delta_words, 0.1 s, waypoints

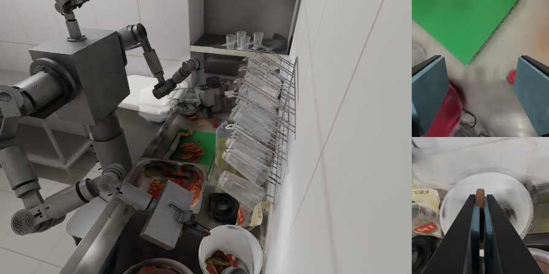R -9 624 364, 83 53 -16, -29 17 -94, 2. L 11 763 1151, 18 95 -27, -38 32 87, 54. Camera 888, 0 63 78, 100 0 0

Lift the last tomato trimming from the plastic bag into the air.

R right 0 tipaway 0 close 1 L left 23 down 33 away 66 tipaway 8 cw 3 tipleft 1 open 1
